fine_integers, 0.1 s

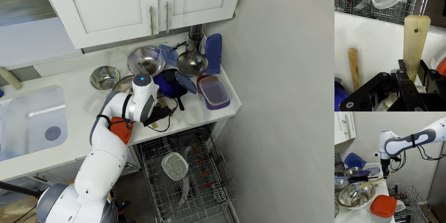R 475 403 194, 3 2 -100, -100 -8 -4, 23. Camera 360 -75 1187, 19 42 -89, 92 -38 1
47453,40255,19371,-22830,20997,-156,2276

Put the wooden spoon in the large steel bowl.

45605,47159,16655,-23149,21672,-439,1
